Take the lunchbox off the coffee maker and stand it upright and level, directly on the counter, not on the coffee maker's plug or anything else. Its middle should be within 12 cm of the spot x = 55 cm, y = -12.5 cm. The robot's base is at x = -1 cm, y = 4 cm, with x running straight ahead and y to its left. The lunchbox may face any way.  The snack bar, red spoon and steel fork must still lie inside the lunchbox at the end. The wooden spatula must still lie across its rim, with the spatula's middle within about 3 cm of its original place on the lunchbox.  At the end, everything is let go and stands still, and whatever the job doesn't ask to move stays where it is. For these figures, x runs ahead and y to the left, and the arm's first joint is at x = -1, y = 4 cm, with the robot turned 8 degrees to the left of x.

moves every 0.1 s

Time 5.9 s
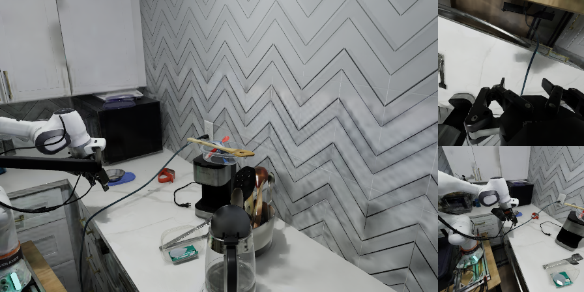C521 R381659550519597515420506560088e271576472

R511488499501505500500
R521475499503510500500
R537460498504517500489
R549449496505522501489
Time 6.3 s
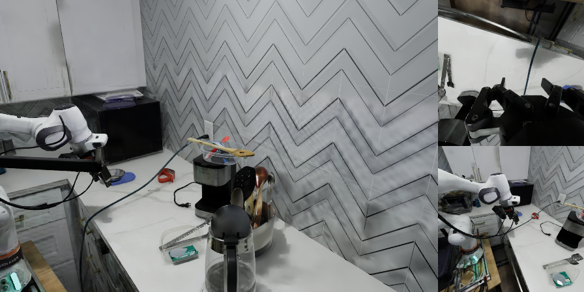C521 R386652550522596517427505568081e272576474

R556446494505524502485
R560446495505525503494
R563449496505526503488
R564452496505526503494
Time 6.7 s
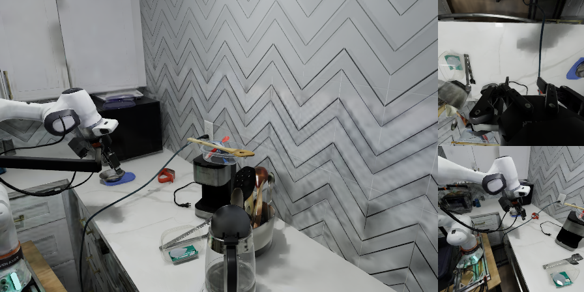C521 R402636548528594517445501584067e277571481

R567455497505526504489
R568457497506526504494
R564463497505523504487
R558469498505520504492
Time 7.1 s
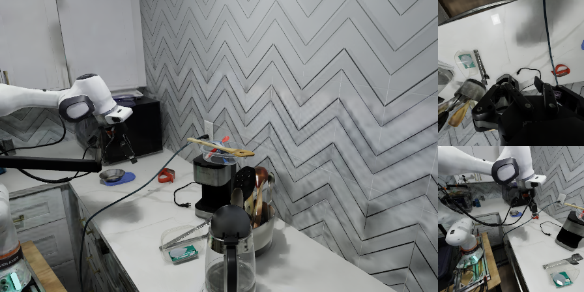C521 R421624546532593516467495594055e288567489

R553473498504518504494
R538481499503513503500
R537482499503513503494
R538481498503514503494
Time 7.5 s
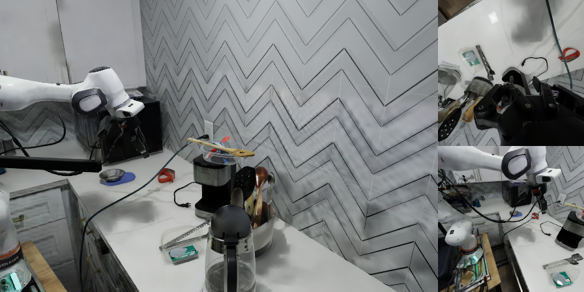C521 R433618545534593515480492598048e297565495

R543479497504516503495
R535483497503513503500
R538485498503513503494
R541485498504514502494
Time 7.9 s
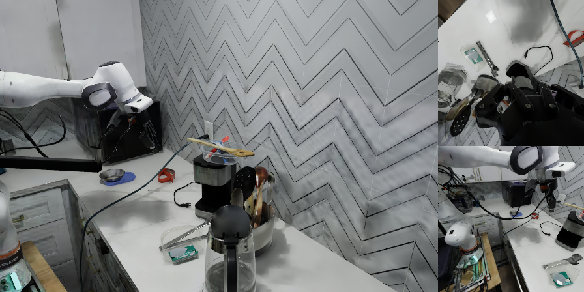C521 R443614544536592513493489599043e305564499

R546483498505515502494
R537486498504512502500
R539487497503512503500
R542487498504514503500
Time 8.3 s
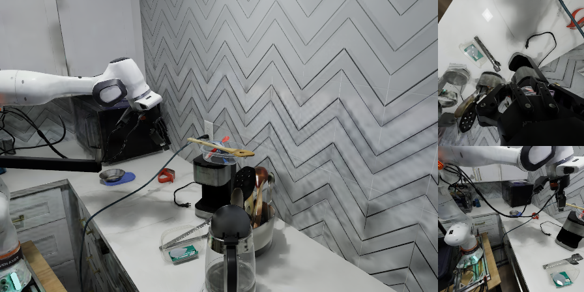C521 R454610543538592512506485599039e314565504

R547486498504515503500
R539489498503512502500
R541491498503512502500
R544491498504514502500
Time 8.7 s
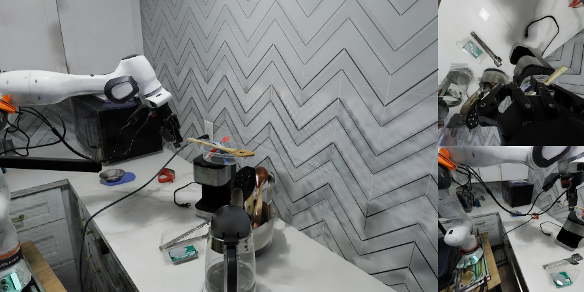C521 R465608542539592510518482597039e323567508

R546490498505515502500
R539491498504512502500
R536493499503511502500
R532494499503509502500
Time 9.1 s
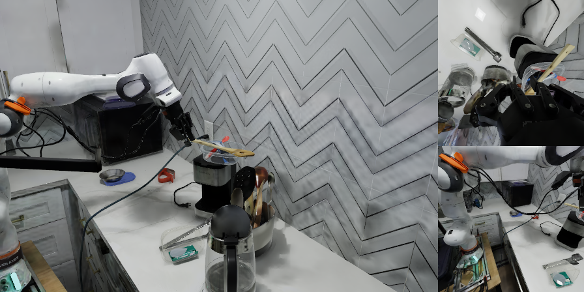C521 R476606541540591508529479593039e333571511

R529494499503509502500
R526495499503508502500
R522495499503507502500
R518496499502505502500
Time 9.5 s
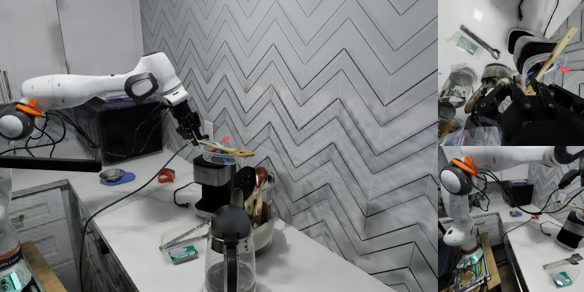C521 R482606540540591507536477591039e340575514

R515496499502505501500
R514496499502504501500
R512496499502504501500
R512496499502504502500
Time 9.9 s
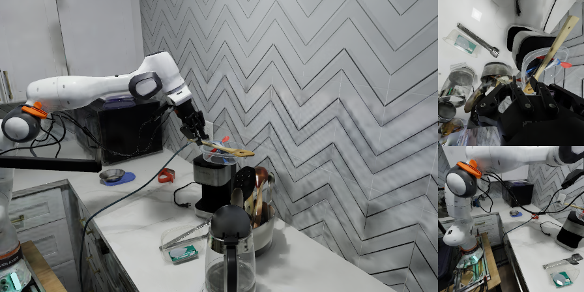C521 R486605540541591506539477589039e344577515

R509497499502503502500
R507497499502503502500
R504498499502502501500
R502498499
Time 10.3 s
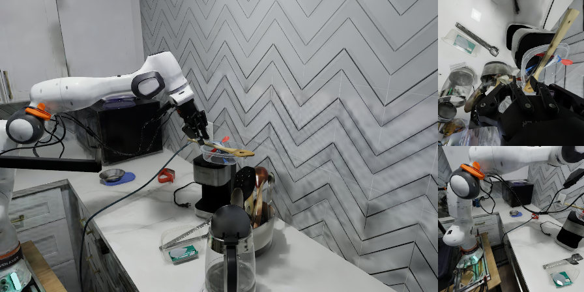C521 R488605540541591506540476588039e347579515

R501498499
R501498499
R501498499
R501499499
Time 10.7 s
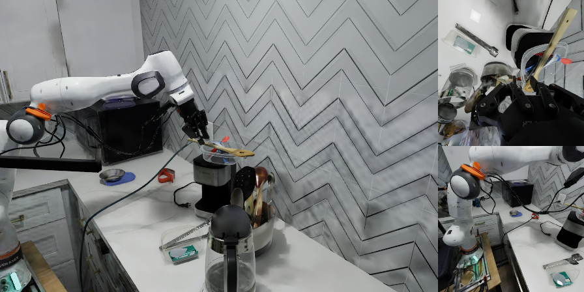C521 R488604540540591507541475588039e347579515

hold
hold
hold
hold
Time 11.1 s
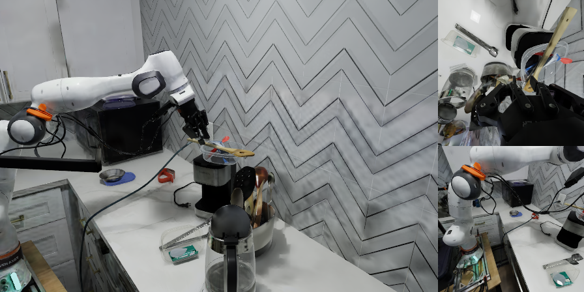C521 R488604540540591507541475588039e348579515

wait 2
R502513507
R506526513
R506525513
R511532515
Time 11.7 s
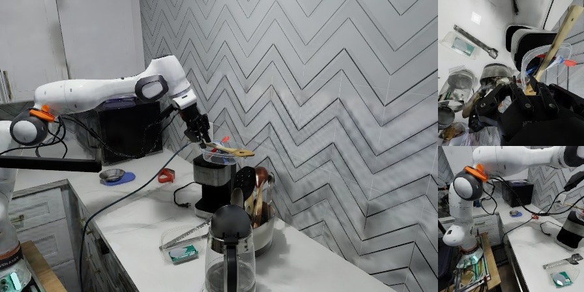C521 R489610541539592506542476588039e349581516

R513535514
R511528511
R510527509
R509525508
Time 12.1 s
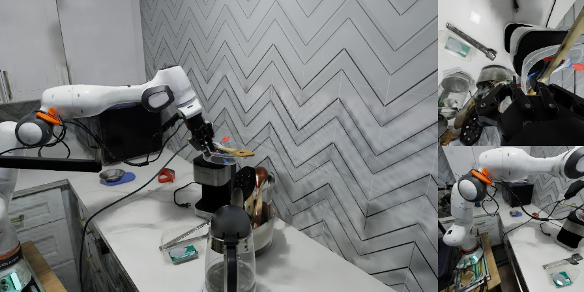C521 R493618543538592506542477588039e351583517

R507520507
R505516507
R503509506501499499461
R501504506501499499461
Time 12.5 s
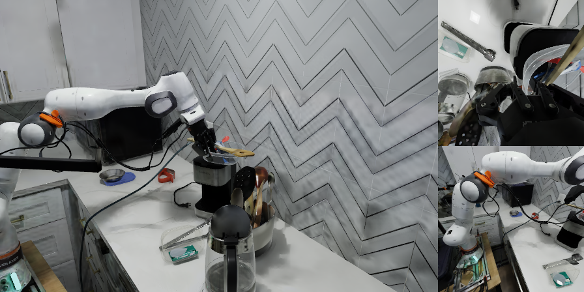C521 R495623543538592506543477587032e353584518

R500501505501499498463
R500500504500499498473
R500500504500499498482
R500500504500499498492
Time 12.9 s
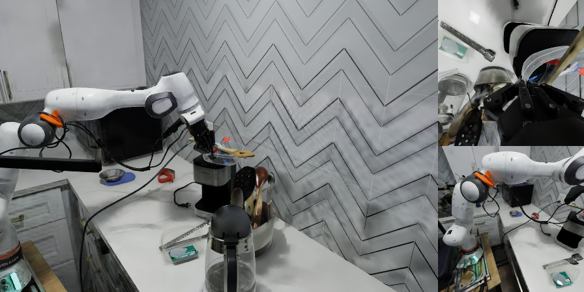C521 R495623544538592506542476587006e353584518

R500501504500499498494
R499500503500499499494
R498500501500499499494
R497500500
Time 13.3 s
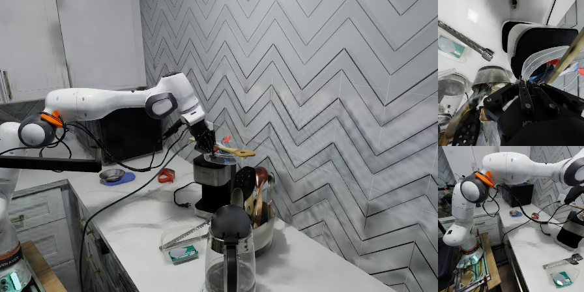C521 R496623545540591507542475587006e353584518

R496500499
R496500499
R497500499
R498495499
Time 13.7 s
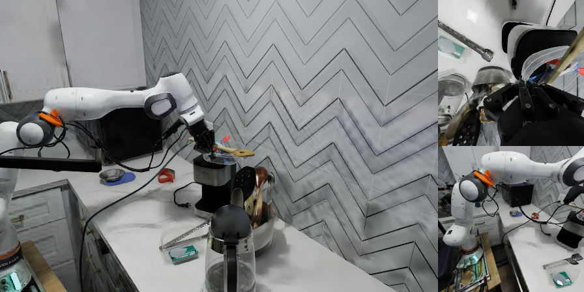C521 R495623545540591507542475587006e352583518

R499490498
R495481497
R490473496
R491475496
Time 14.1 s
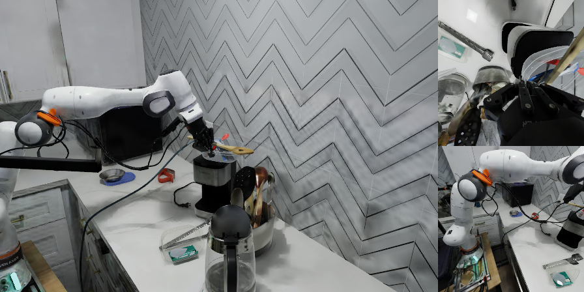C521 R494620545540591508541474587006e351582517

R493481496
R497488497
R500494498
R501497498
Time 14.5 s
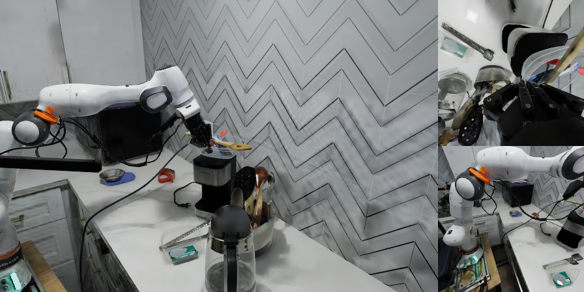C521 R492617545540591508541474587006e349581517

R501497498
R502496498
R503496499
R504497499
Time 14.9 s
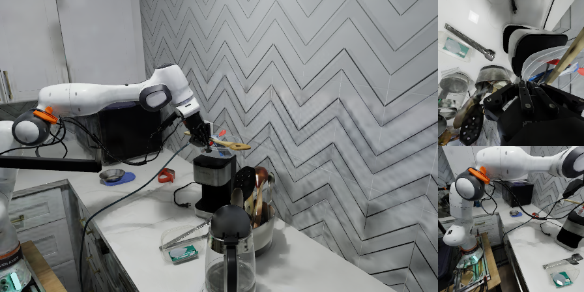C521 R491616544540592507541475588006e349581517

R504500499
R505502499
R504502498
R503501498
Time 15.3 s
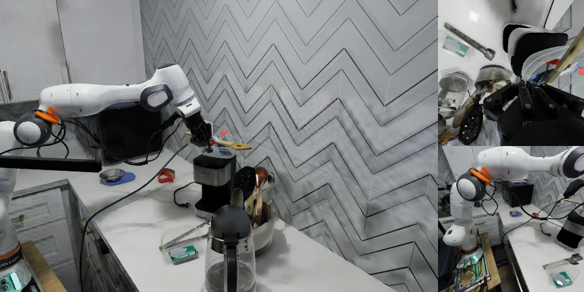C521 R492616544540592507541476588006e350582517

hold
hold
hold
hold
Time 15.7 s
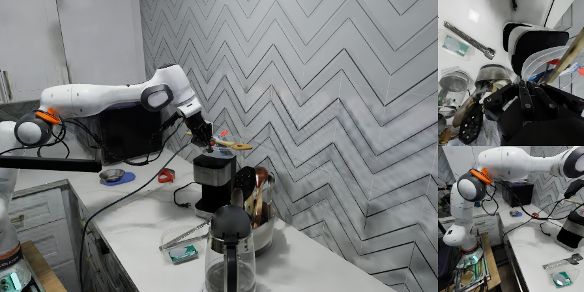C521 R493616544540591506541476588006e350581517

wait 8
R488499498
R477498495
R463496492
R452495490
R450495490
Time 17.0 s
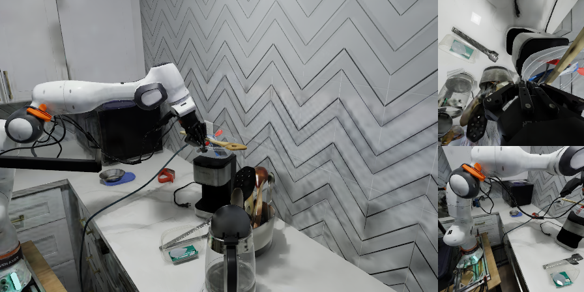C521 R486615542539592507541476588006e344577515

R446497490
R444499489501500497494
R443501488501501497494
R454503492501502497494
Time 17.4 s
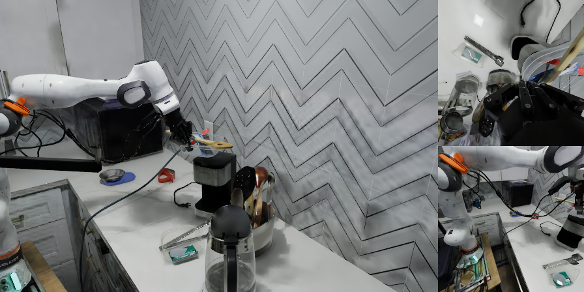C521 R472612538539592507540477589006e330570510

R453505492501502497494
R453506493501502497494
R449507491501502497494
R459506494502502497494
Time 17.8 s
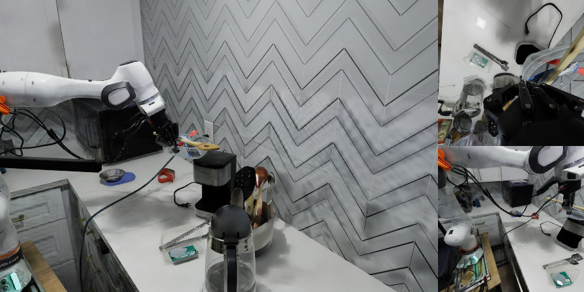C521 R460613536539592506540477589006e318566505

R458509493502502497494
R457512493502502497494
R453516492501502496494
R462513494501501496494
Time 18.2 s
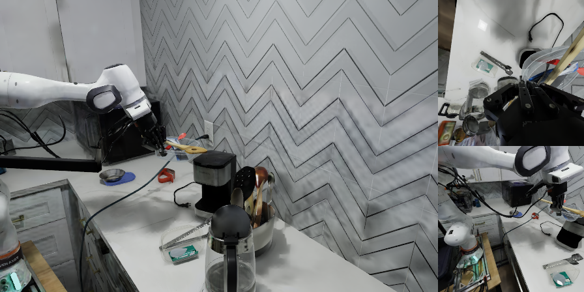C521 R449616533539592507540476589006e307564500

R462517494501501496494
R462522493502502496494
R460528492502502496494
R468523494502502496494
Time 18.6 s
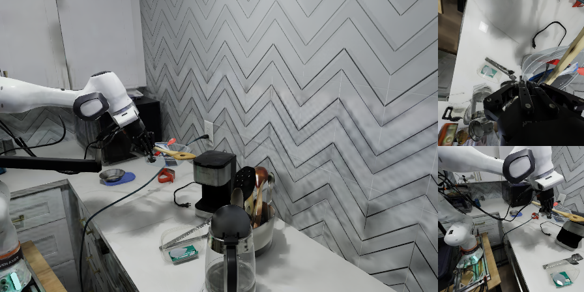C521 R439621532540592507539476589006e297565495

R470526494501502496494
R473531494501502496494
R473537493501502496494
R479530494501502496494
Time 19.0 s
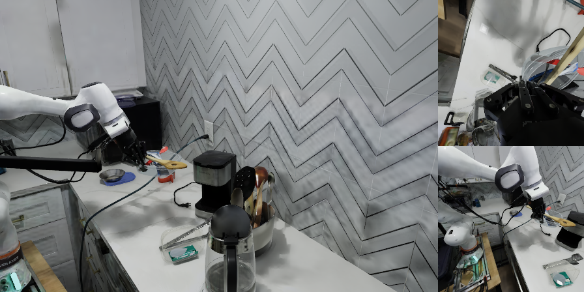C521 R431630531540591508539475589006e290566492

R482533495501503496494
R485535496501503496494
R485542496501503495494
R489533497501502496494
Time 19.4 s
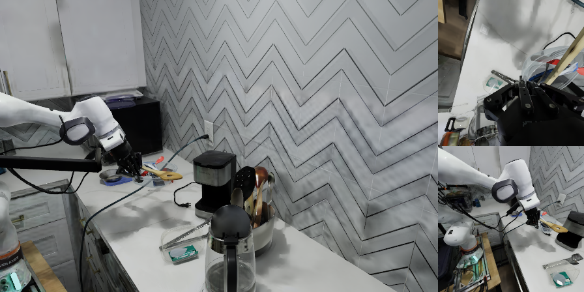C521 R427641530541591508539475589006e287566491

R491535497501502496494
R493536498501502496494
R494542498501502496494
R496533498501502496494
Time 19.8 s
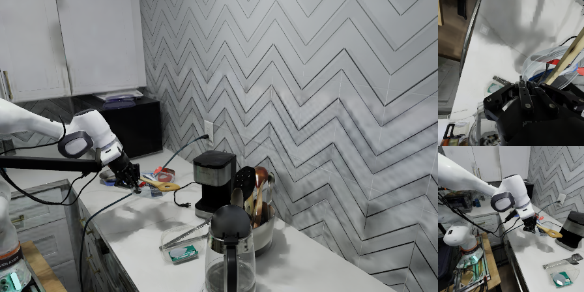C521 R424653529541591508539475589006e287566491

R499536499501502496494
R502538500501502496494
R502545500501503497494
R502537500501503498494
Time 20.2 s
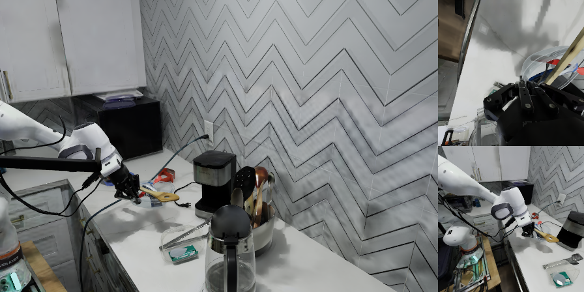C521 R423664529542590508539474588006e290566493

R503538500501502498494
R504537501501502497494
R504537501501502497494
R503535500501502497494
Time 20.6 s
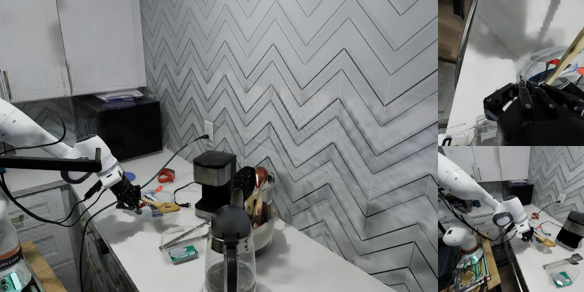C521 R424675529543590508539474588006e296565496

R502525501501502498494
R502520501
R502515502501502498494
R502514502501501497494
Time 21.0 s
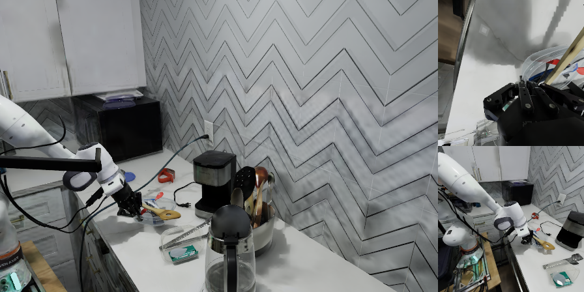C521 R424681528542590507539474588006e302564498

R501513502501501497494
R501512502501501497494
R500509502502502498494
R500508502502502498494
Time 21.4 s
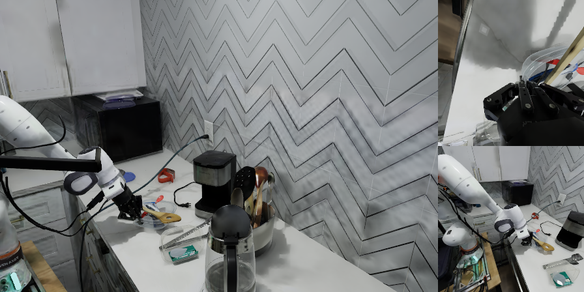C521 R424685528542590507539475589006e305564499

R501508502502502498494
R501508502502502497494
R500506502502502497494
R499505502
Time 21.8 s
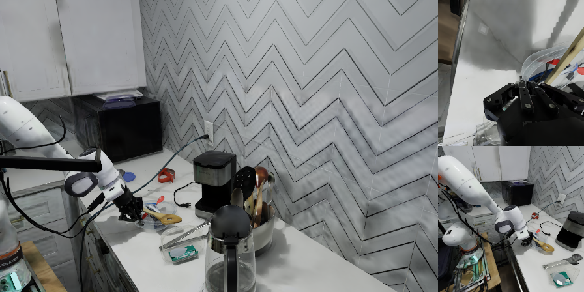C521 R425686528543590507539474588006e306564500

R498504502
R498503501
R498503501
R498503501
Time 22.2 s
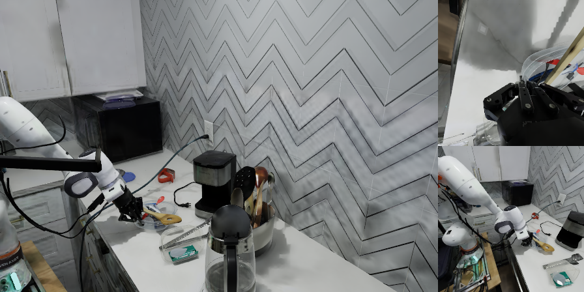C521 R425687529544589508539473588006e307564500

R498503501
R499502501
hold
hold
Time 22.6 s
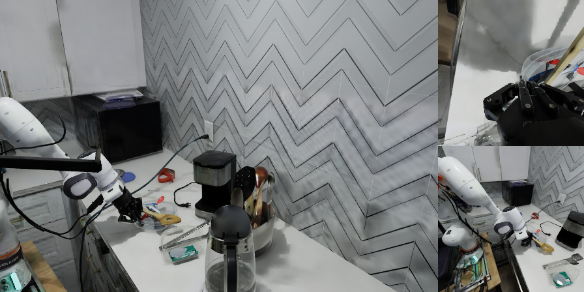C521 R424687529545589508540472587006e307564501

hold
hold
R500500500500500501534
R500500500500500501534
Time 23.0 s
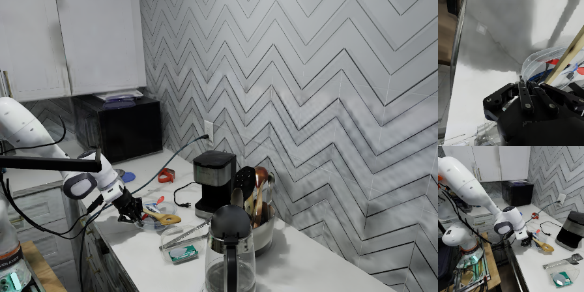C521 R424687529545589508540472587012e307564501

R500500500500500501532
R500500500500500501522
R500500500500500500514
R500500500500500501505
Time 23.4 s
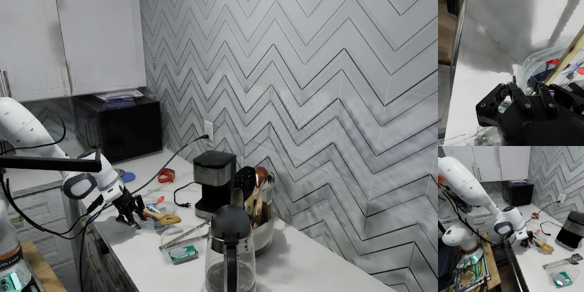C521 R424687529545589508540472587039e307564501

hold
hold
hold
hold
hold
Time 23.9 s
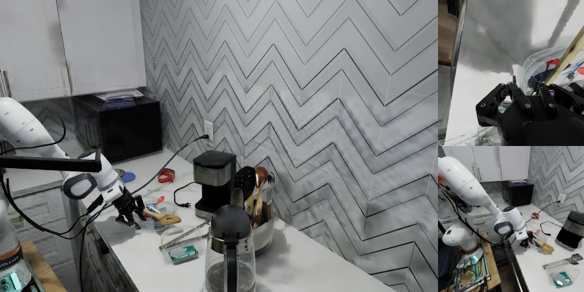C521 R424687529545589508541472587039e307564501

hold
hold
R496490499
R491482498
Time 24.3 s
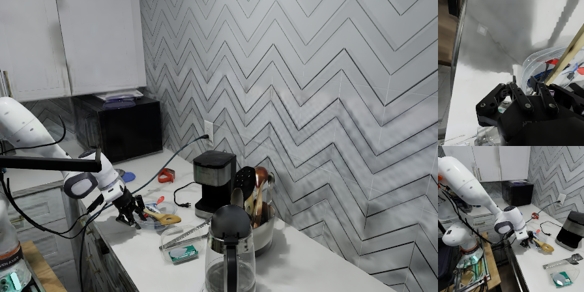C521 R424687529544590508541473587039e306564500

R485466497
R480452496
R475442495
R473438495
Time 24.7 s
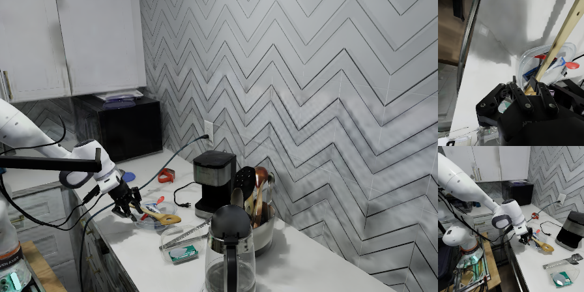C521 R421676528543590507541473587039e295565496

R477454496
R483472497
R488489498
R492500499
